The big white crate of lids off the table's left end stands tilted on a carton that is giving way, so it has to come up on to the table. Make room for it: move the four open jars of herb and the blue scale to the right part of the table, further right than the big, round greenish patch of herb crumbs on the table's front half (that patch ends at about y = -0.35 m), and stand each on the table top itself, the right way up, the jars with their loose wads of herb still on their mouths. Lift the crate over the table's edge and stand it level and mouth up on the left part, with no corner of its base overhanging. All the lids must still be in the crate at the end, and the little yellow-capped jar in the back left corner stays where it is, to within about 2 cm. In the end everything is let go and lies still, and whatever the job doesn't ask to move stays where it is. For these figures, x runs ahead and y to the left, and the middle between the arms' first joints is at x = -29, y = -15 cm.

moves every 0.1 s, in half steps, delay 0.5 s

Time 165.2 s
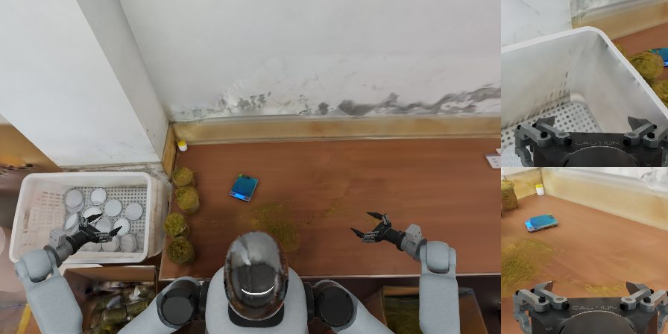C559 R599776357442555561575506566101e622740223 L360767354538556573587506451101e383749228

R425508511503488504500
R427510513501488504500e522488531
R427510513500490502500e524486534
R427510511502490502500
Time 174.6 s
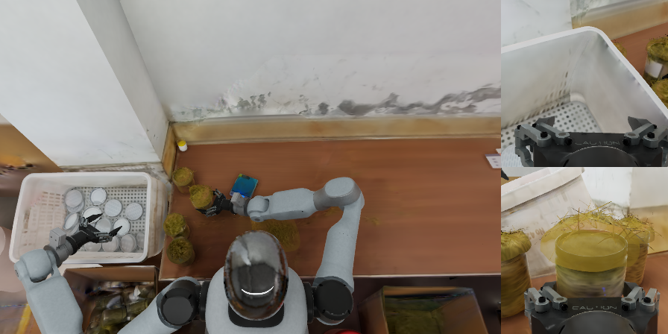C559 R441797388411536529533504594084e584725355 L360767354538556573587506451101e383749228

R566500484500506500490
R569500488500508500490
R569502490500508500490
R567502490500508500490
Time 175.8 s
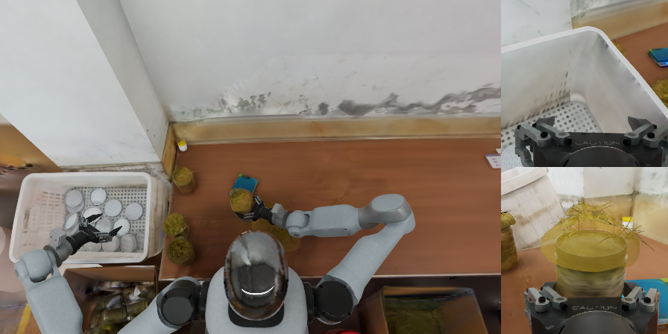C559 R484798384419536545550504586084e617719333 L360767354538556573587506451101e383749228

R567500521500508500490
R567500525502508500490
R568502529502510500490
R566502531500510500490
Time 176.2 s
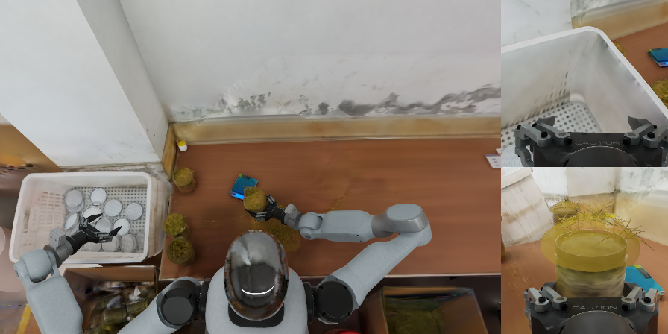C559 R497797386421536550555504584084e624717325 L360767354538556573587506451101e383749228

R565502533500508500490
R565502535500508500490
R564502540500510500490
R562500544502510500490
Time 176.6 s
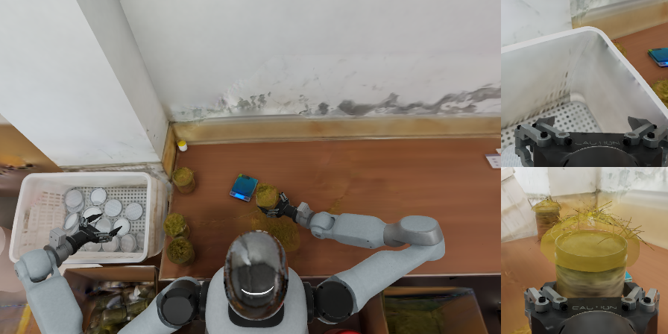C559 R511797390424536555560504580084e631717315 L360767354538556573587506451101e383749228

R560500542502508500490
R562500544500508500490
R561498546500510500490
R561498548502510498490
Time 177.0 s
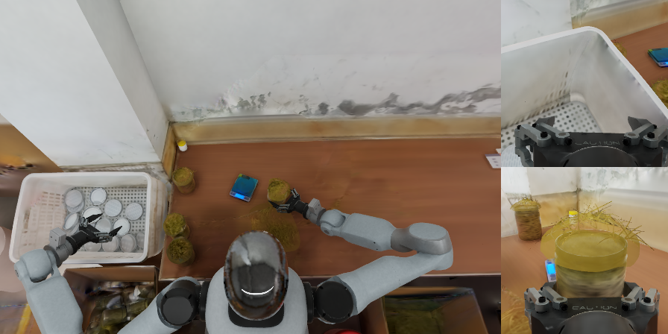C559 R523797397428536559564504576084e634717308 L360767354538556573587506451101e383749228

R558500545502508498490
R563500546500508500490
R561500546500510500490
R563498548502510500490
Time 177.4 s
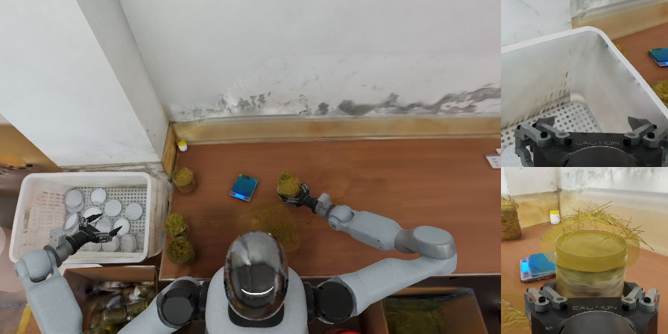C559 R537798407432536564570504571084e635716305 L360767354538556573587506451101e383749228

R560498544502508500490
R560500544500508500490
R557502545500508500490
R557502545502508498490e499510504
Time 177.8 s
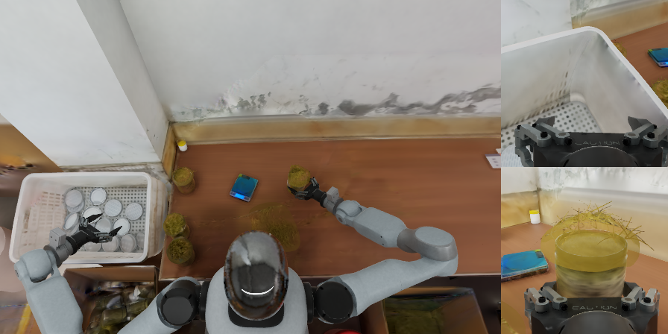C559 R549798415436536568574504567084e635716304 L360767354538556573587506451101e383749228

R558502543502508498490e499510504
R560500544500510500490
R561502546500510500490
R555500545500508498490
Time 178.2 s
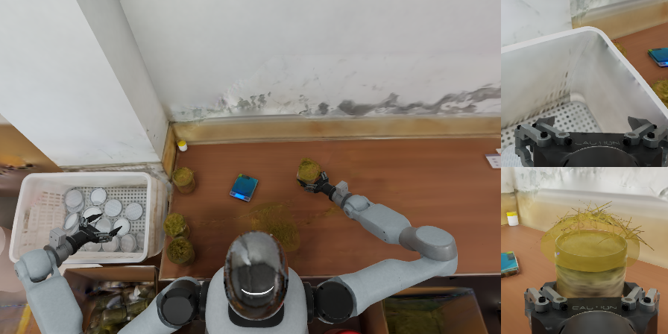C559 R560797423440536572578505563084e635716305 L360767354538556573587506451101e383749228

R558502543500508498490
R558500545500508500490
R558502545500508500490
R558502545502508498490
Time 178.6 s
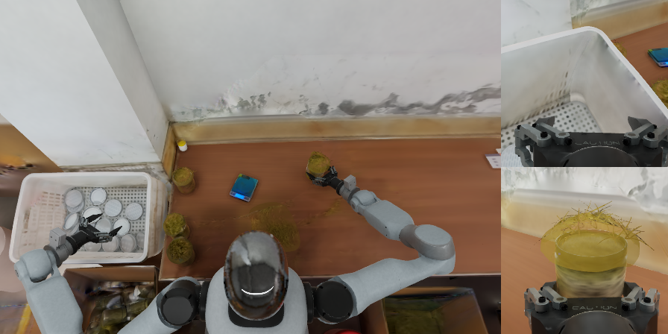C559 R572797432445535576582504557084e635718306 L360767354538556573587506451101e383749228

R560502544500508498490
R558502545500508500490
R559502547502510500490
R558506545500510498490
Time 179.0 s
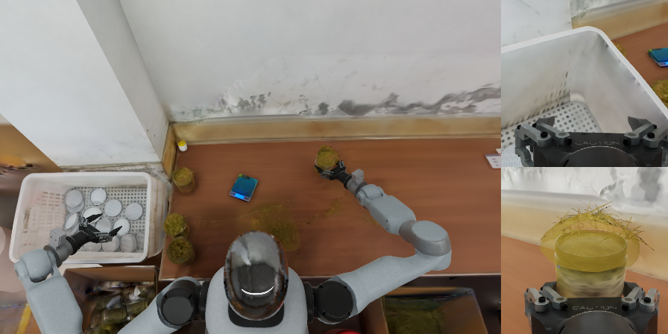C559 R585797442450536579585504552084e633719310 L360767354538556573587506451101e383749228

R556504543500508498490
R535500526
R530510521
R526516522500502500490
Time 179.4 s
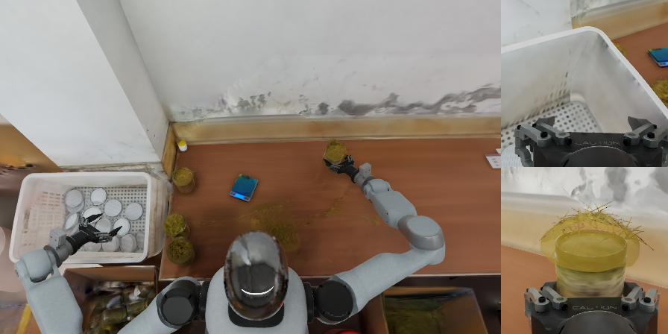C559 R595797449455536582588504547084e631720314 L360767354538556573587506451101e383749228

R531516525
R523512518
R517514513
R508516509
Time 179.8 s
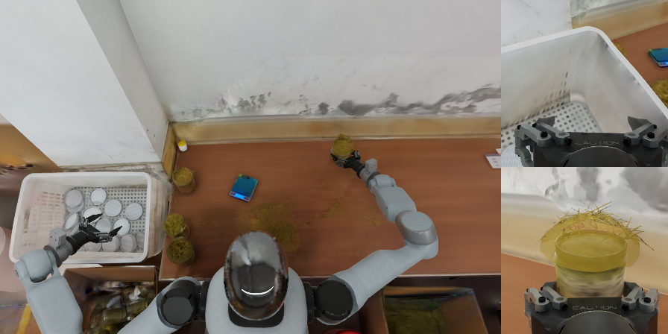C559 R605798456459536584590504543084e628722318 L360767354538556573587506451101e383749228

R503518506e487502518
R501514504e487498518
R502512502
R500510502
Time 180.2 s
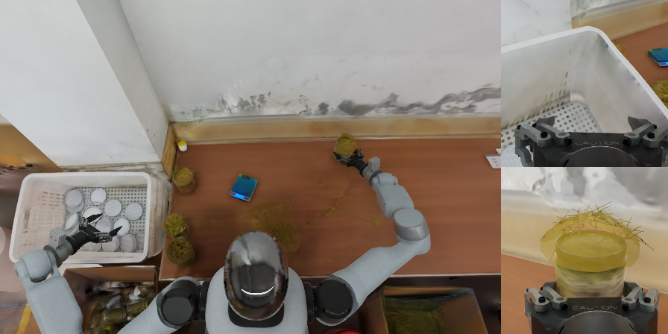C559 R610801460460536584591504542084e626726322 L360767354538556573587506451101e383749228

R498512502
R496514501
R496508501
R496504501500502500518
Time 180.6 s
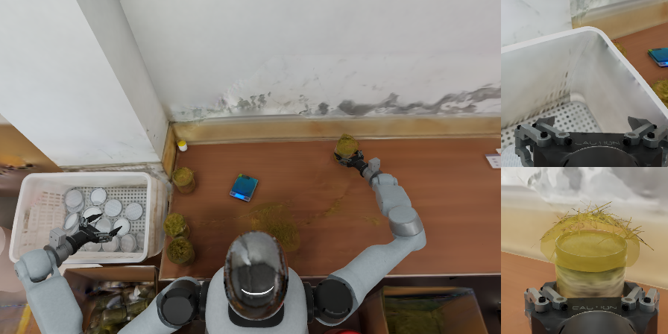C559 R611804461460536584591504542084e623727325 L360767354538556573587506451101e383749228

R496504501500500500518e495492507
R496504499500498500516e495494509
R498504498500498498505
R496502499
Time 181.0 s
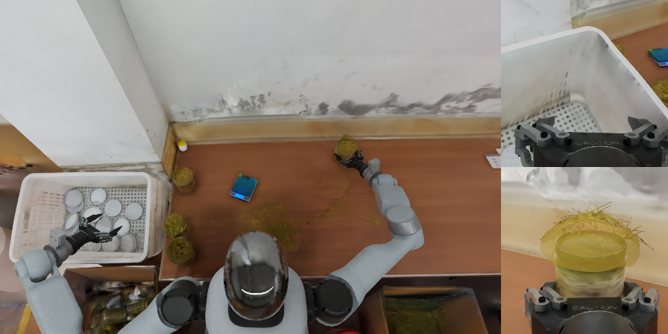C559 R611806461460536584591504542084e623728326 L360767354538556573587506451101e383749228

R498502500
R500502500
hold
hold
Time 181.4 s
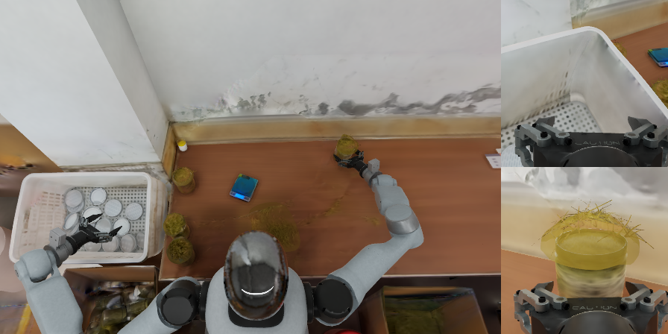C559 R611806461460535585591504541100e622728327 L360767354538556573587506451101e383749228

hold
hold
hold
hold
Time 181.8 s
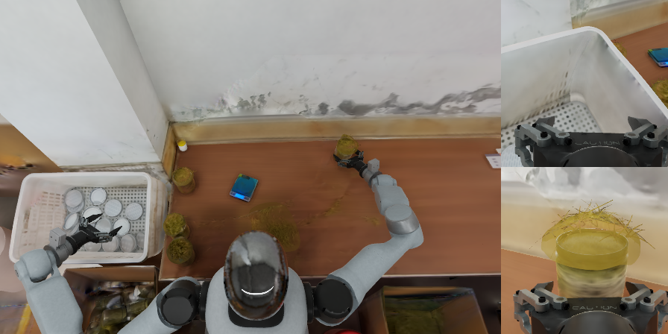C559 R611806461460536585591504541100e622727327 L360767354538556573587506451101e383749228

R512490474
R524480449
R536476439
R524476437
R519474436
R520476438
R489480447498496498500
